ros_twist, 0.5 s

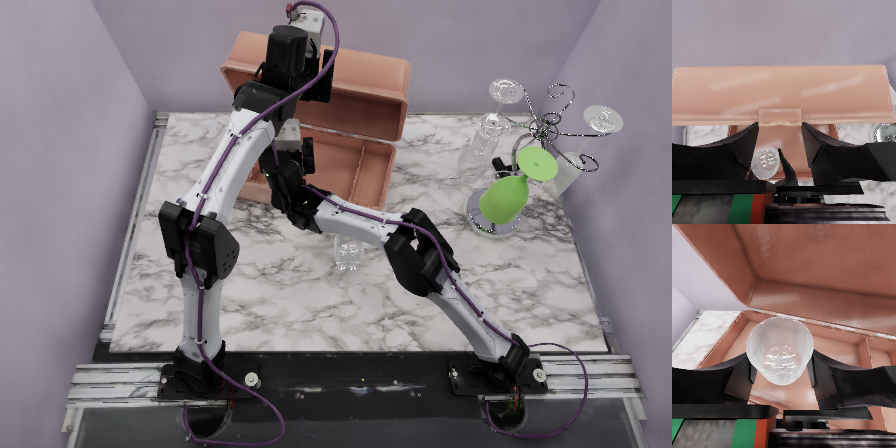R 499 147 166, 100 3 -9, 3 -100 0, 68. L 548 89 329, 89 -24 -38, -26 -97 0, 69. Camera -164 56 955, 50 -2 -87, -2 -100 2

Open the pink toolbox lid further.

right_twist: {linear: {x: 0.000, y: 0.000, z: -0.019}, angular: {x: 0.00, y: 0.00, z: -0.01}}
right_gripper: {position: 0.028}
left_twist: {linear: {x: 0.000, y: 0.000, z: 0.000}, angular: {x: 0.00, y: 0.00, z: 0.00}}
left_gripper: {position: 0.028}
